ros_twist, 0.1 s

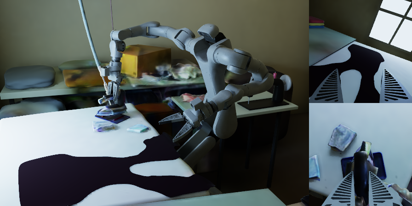R 306 -406 138, 15 6 -99, 35 -94 0, 39. L 222 258 174, 94 0 -35, 11 -94 31, 119. Base. Camera 813 1511 820, -36 -87 -34, -92 39 0

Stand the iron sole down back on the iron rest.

right_twist: {linear: {x: -0.063, y: 0.003, z: -0.154}, angular: {x: 0.06, y: 0.15, z: -0.04}}
right_gripper: {position: 0.000}
left_twist: {linear: {x: 0.000, y: 0.000, z: 0.000}, angular: {x: 0.00, y: 0.00, z: 0.00}}
left_gripper: {position: 0.119}
cmd_vel: {linear: {x: 0.000, y: 0.000}, angular: {z: 0.00}}
